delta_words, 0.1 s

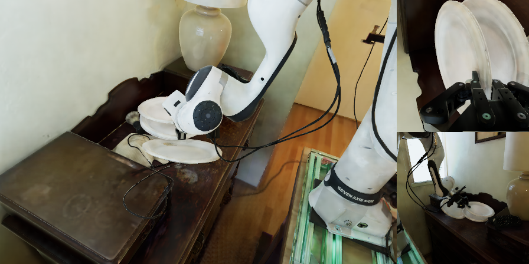R -27 526 679, -23 64 74, 8 77 -64, 15. Camera 605, 6 64 76, 100 -10 0

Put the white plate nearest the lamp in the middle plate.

R right 7 up 12 near 9 tipaway 2 close 15
